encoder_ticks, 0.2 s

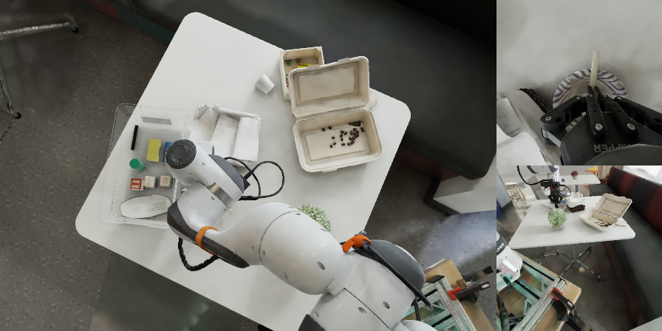R joints 18 41 1 -98 -1 127 4, 582 206 42, -19 -6 -98, -27 96 0, 8. Camera 419 194 1244, 16 -9 -98, -48 -88 0
2253,2511,2063,933,2032,3496,2089,8

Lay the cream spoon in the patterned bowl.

2253,2511,2063,933,2033,3496,2089,30
